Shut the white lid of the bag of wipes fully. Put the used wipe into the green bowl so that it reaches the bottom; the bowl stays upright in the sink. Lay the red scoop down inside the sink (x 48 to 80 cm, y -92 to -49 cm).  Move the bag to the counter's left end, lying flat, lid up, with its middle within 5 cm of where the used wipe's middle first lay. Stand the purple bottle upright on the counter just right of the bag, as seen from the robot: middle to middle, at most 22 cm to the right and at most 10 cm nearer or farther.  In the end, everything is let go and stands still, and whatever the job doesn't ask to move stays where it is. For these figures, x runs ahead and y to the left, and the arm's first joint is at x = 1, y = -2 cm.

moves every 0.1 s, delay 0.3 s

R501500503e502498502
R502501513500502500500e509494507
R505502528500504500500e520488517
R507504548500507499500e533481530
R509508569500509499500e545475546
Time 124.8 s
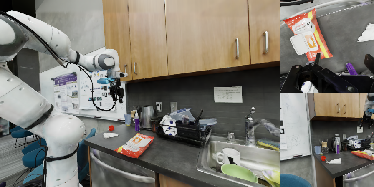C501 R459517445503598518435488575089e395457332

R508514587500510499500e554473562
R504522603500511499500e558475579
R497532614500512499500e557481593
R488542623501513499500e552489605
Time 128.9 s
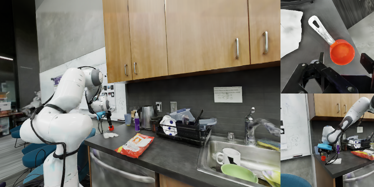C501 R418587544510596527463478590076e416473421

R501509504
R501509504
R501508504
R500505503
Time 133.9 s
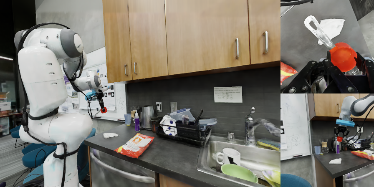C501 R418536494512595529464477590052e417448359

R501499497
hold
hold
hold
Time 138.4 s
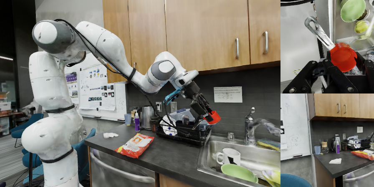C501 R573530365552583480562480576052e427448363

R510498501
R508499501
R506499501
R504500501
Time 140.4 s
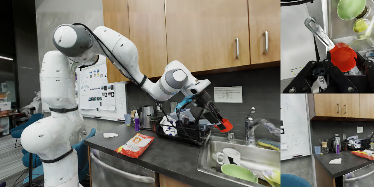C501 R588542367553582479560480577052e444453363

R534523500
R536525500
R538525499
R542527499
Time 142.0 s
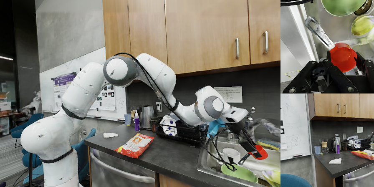C501 R624574368554582480560480577052e482482365

R531535499497498501490
R528540499497498501490
R522533500497498501490
R520535500497498501490
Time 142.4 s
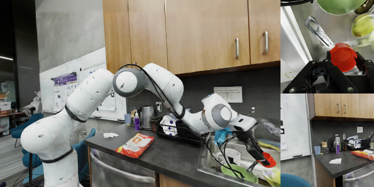C501 R631582367554581479560480577052e488491365

R519536500497498501490
R515526501498498501490
R515530500498498501490
R515531500498497501490
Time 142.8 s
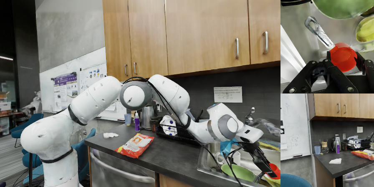C501 R636593366554582479560480577052e493502365

R514526501498497501490
R513526502498497501490
R512523504498497500490
R511520505498497500490
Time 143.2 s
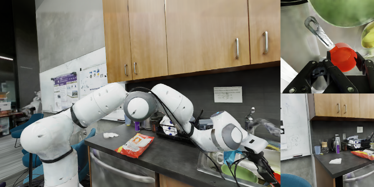C501 R639604365554582479561480577052e496513364

R510515506498497501490
R509511506498497501490
R508509505497497501490
R507508506497497501490
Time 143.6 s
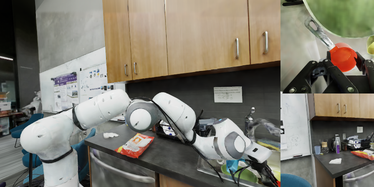C501 R640612364554581479561480577052e497521364

R506508506498497501490
R506508506498497502490
R505509506498497502490
R505507507498497502490
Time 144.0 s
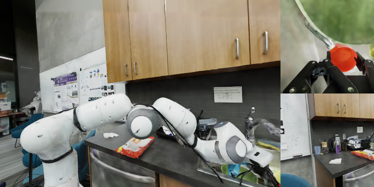C501 R642615363555581479560480577052e498527364

R504505508498497502490
R503502509498497502490
R502500509498497502490
R501500510499497502490
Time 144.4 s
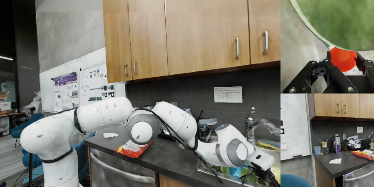C501 R643617363554581478561480577052e498531364

R500500510499497502490
R500500510499497502490
R500500508
R500500505
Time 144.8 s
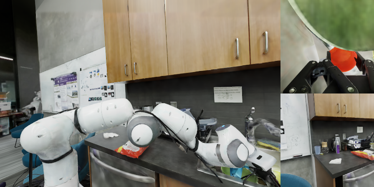C501 R643617363554581478560480578052e497533364

hold
hold
R500499498
R500499498
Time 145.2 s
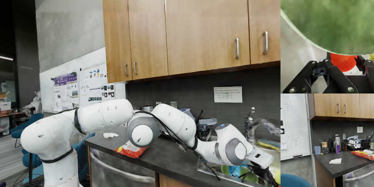C501 R643617366554582479559482579052e497533365

R500499498
R500499498
R500500498
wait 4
R500500500500500500514
R500500500500500500512
R500500500500500500512
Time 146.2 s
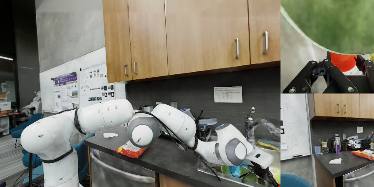C501 R643617365554582479559482579052e497533365

R500500500500500500505
hold
hold
hold
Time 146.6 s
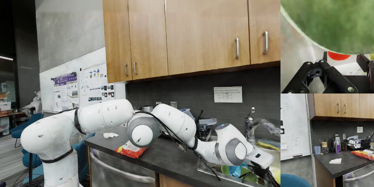C501 R643617365554582479559482579063e497533365

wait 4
R496483501
R492467503
R486445505
R479429507
R472421508
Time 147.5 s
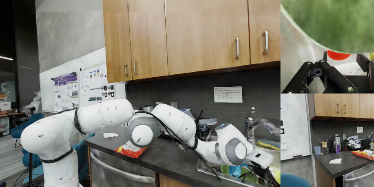C501 R644615365554581479558482579063e497530365

R465420509
R452426507499501503500
R441434505499502503500
R428442502499502504506
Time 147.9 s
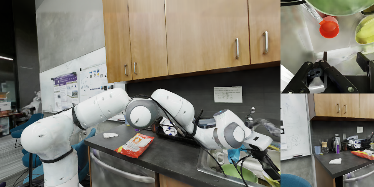C501 R644596367556580479557480580063e496515366

R437463500499501504506
R431466500500501503505
R426465500
R420459501500500501505
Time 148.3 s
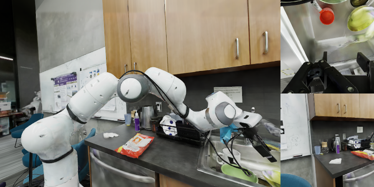C501 R635575368556580479558481579067e489493366

R433468502500500501509
R430465503500500501507
R427463503
R422458503
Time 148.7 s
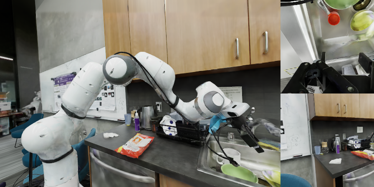C501 R620562367554581478559482579075e476475365

R436468503
R433466503
R429465503500499500507
R423460503500499501507
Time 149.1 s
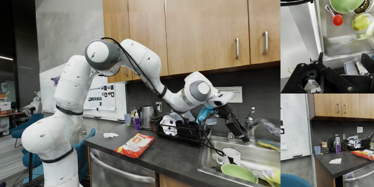C501 R605550366554581478559482579078e462462365

R435470504499499501510
R434470505
R434471506
R446481506500498502500
